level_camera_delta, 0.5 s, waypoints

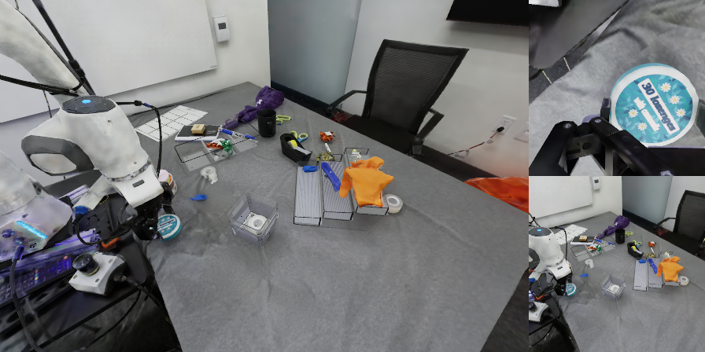R -293 480 340, 1 100 -1, 8 1 100, 77. Camera 537, -4 68 74, 100 6 0

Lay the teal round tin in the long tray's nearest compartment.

R496457568500501500461
